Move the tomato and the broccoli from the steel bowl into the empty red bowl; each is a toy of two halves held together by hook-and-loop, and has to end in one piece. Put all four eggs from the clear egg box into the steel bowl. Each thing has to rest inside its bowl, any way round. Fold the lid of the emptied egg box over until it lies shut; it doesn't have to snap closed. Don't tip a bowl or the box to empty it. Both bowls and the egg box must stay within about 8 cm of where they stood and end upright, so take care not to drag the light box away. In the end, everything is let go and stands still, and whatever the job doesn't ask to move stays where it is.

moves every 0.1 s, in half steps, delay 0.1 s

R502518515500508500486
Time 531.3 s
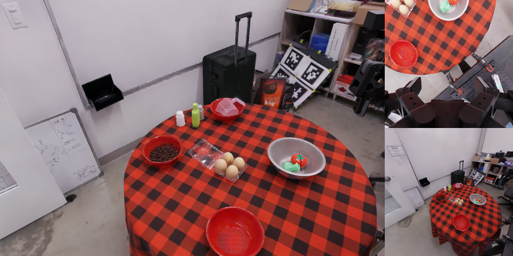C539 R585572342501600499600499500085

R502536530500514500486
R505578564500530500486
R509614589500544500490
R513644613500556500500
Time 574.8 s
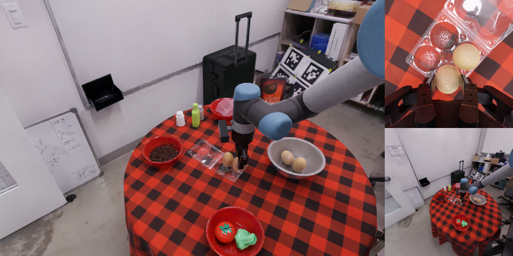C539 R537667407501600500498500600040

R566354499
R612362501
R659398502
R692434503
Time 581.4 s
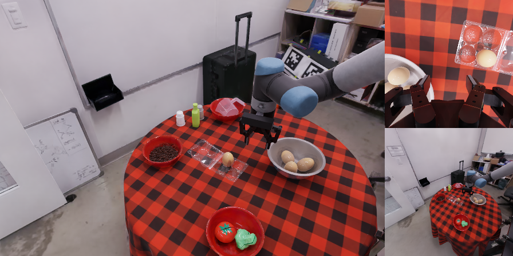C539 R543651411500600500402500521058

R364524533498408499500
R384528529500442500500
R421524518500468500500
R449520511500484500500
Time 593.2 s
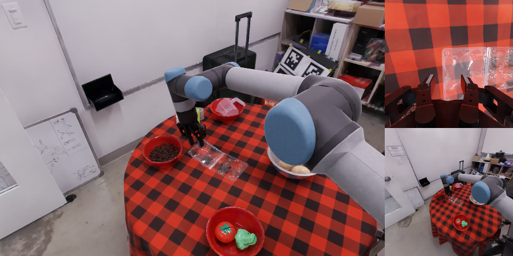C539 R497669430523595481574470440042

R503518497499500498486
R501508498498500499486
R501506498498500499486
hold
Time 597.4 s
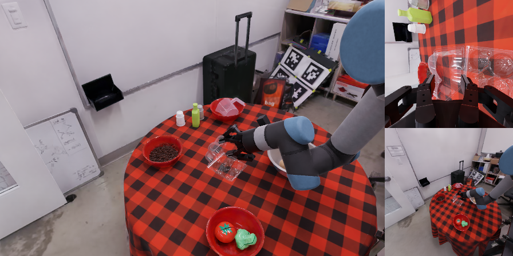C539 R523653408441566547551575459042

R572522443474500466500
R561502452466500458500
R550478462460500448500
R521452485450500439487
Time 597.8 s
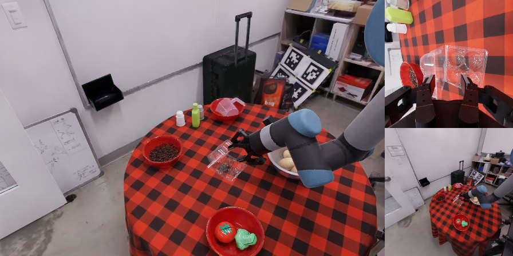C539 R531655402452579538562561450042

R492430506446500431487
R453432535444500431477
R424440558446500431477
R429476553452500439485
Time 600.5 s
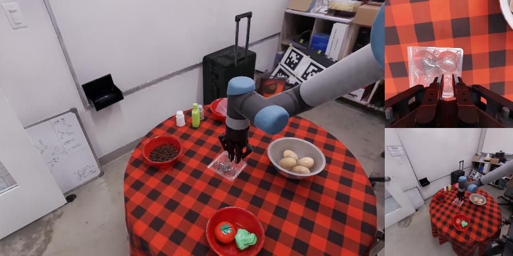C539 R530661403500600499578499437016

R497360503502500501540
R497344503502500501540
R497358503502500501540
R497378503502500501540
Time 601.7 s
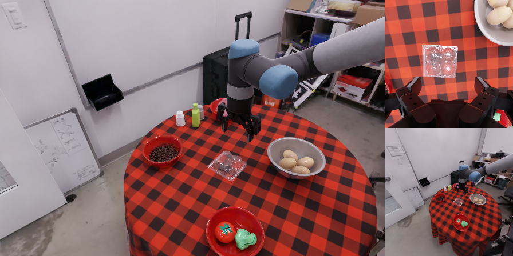C539 R530635404500600500578500437085

hold
hold
hold
R501504498
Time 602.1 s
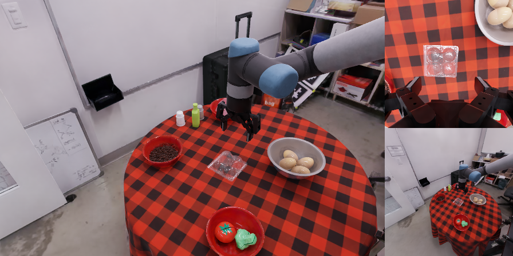C539 R530634404500600500578500437085

R501504498
R501504498
R502504499
R502504499
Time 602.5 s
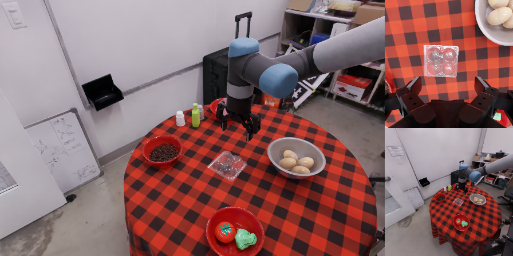C539 R530634404500600500578500437085

R502504499
R502504499
hold
hold
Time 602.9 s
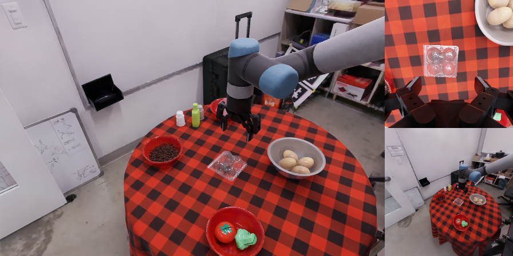C539 R530635404500600500578500437085

hold
hold
hold
hold
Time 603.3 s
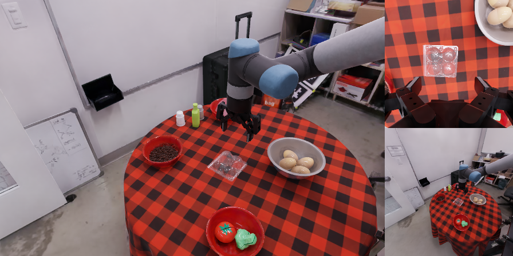C539 R530635403500600500578500437085

done
